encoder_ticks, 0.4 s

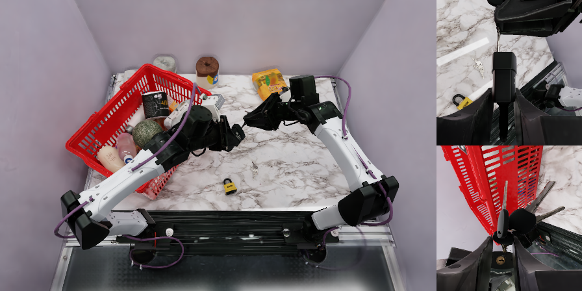R joints 19 85 84 -43 -34 65, 316 -65 287, 38 72 -58, -34 -48 -81, 25. L joints -48 72 73 -27 4 -39, 234 -5 297, 53 -71 -46, -42 -69 58, 24. Camera -151 56 973, 47 -2 -88, 0 -100 2
2261,3016,3007,1555,1664,2792,25,1502,2866,2873,1738,2099,1601,24

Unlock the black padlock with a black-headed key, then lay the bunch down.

2262,2973,2955,1617,1640,2812,0,1502,2866,2873,1738,2099,1601,0
